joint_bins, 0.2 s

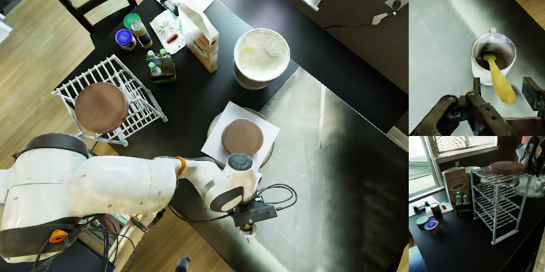R joints -27 43 -29 -102 -35 141 -69, 314 -609 154, -44 -48 -76, -74 67 1, 55. Camera 430 -375 968, 7 9 -99, 54 -84 -4

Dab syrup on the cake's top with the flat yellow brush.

128 129 128 128 128 128 128 43
